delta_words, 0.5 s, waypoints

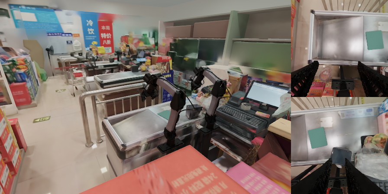R 493 513 1482, -19 90 39, 91 1 41, 34. L 18 505 1194, -24 89 40, 86 0 51, 94. Camera 836, 0 37 93, 100 0 0

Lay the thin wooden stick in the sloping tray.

R left 22 down 88 away 86 tipnear 5 cw 40 tipright 1 close 1
